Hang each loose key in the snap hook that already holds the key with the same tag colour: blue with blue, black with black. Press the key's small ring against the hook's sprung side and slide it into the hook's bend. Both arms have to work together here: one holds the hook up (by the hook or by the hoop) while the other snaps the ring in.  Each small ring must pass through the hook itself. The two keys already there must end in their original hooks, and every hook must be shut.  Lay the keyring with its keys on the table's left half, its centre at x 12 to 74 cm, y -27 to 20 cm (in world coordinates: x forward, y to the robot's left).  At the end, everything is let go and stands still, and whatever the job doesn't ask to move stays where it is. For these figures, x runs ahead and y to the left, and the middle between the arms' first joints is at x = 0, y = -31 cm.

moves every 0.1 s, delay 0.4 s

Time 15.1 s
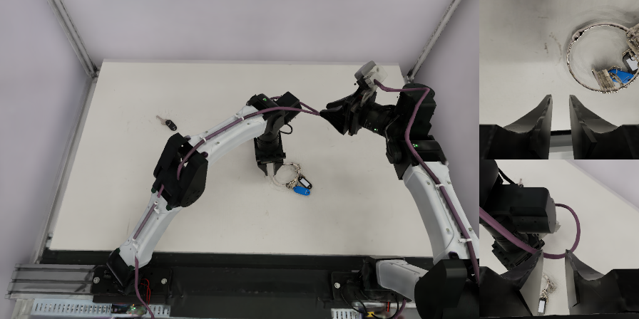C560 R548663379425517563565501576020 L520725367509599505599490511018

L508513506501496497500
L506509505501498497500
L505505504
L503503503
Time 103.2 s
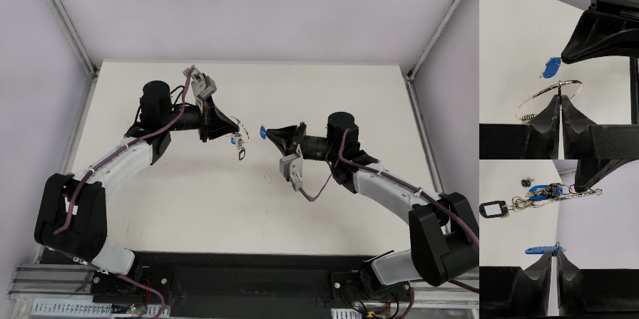C560 R517686374405519524491408537002 L498680377596517520524476406002

R501497497 L469548489490499535499
R501496498503499501499 L465552488490499536499
R501494499503499501499 L460553485491501537499
R501493500503499501499 L458552483492502537499
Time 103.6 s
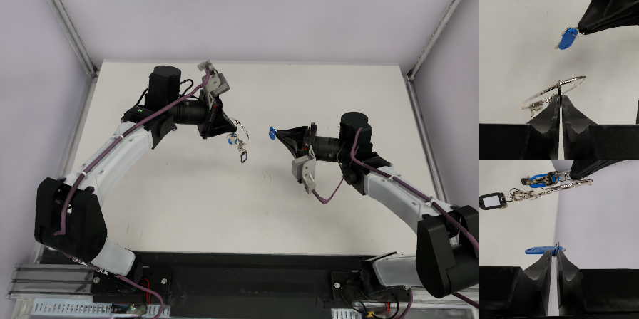C560 R522685372405519523491408537002 L496680376590539521529482406002

R501494501 L456550483492503536499
R500495501 L454549482493504536499
R500497501 L451548482493505535499
R500497501 L449547482493506535499
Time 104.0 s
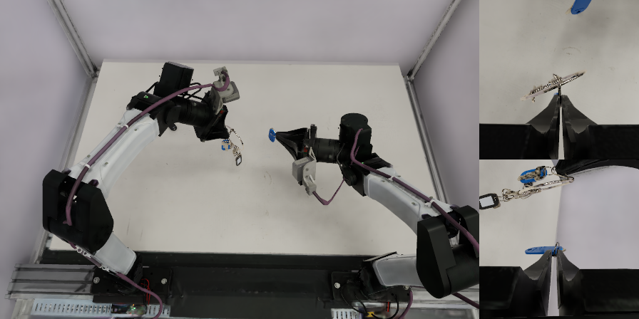C560 R522685371404519522490408537002 L491688375576562519533488406002

R500498501 L447545481492506533499
L446544481492506532499
L445542479491505530499
L445542476490504529499
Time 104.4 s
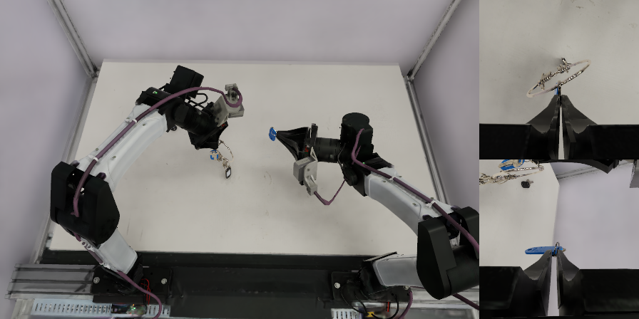C560 R522684371404518522491407535002 L483697373558580515531496405002

L443544474488502527499
L443543472487501525499
L442540474487501522499
L440537476488500521499
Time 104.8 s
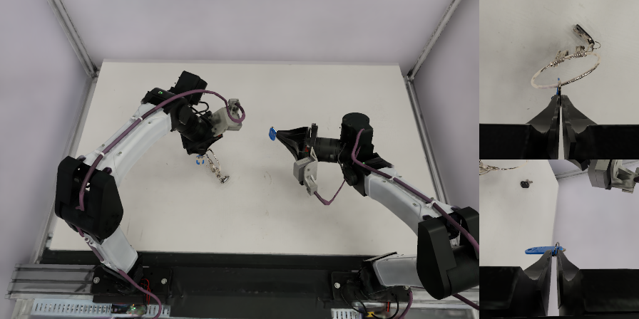C560 R522684371404518522491407535002 L475704372540591513526503404002

L440535480488499519499
L442534481488499518499
L447533489489500516499
L451535494489500515499
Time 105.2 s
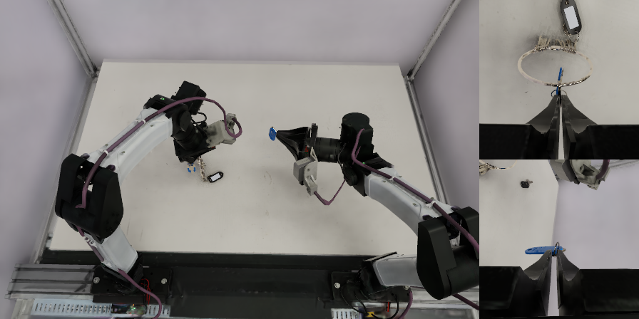C560 R522684371404518522491407535002 L466712370526596511523504403002

L455536499489500514499
L458536502489500514499
L461532504490500513499
L464527506491501512499
